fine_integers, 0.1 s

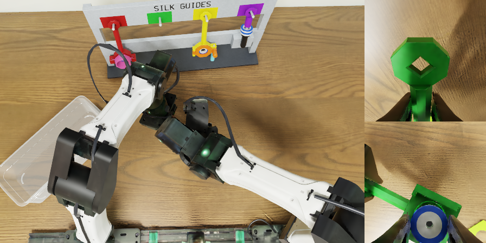R 280 0 129, 57 0 -82, 1 -100 1, 33. L 319 75 84, -8 -19 -98, 91 -41 0, 14. Camera 43 39 904, 32 -1 -95, -2 -100 0
27989,-44,12934,29947,239,9373,3279,31861,7478,8373,25295,16408,-2667,1359

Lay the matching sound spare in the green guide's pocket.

28007,-181,12772,29934,176,9395,0,31842,7485,8374,25299,16412,-2675,0
